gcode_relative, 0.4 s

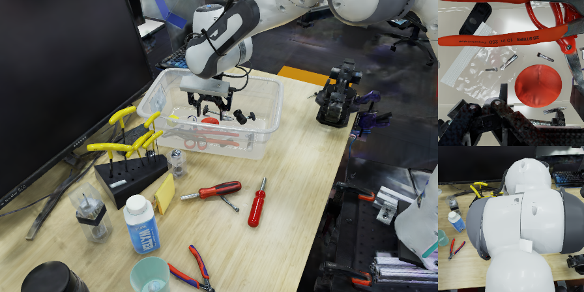R 625 -223 44, 0 0 -100, 100 10 0, 71. Camera 294 579 690, 26 -70 -67, -94 -35 0

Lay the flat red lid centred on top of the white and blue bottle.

G91 G1 X1.5 Y0.2 Z-6.6 A0.1 B0.2 C14.3 S71.5
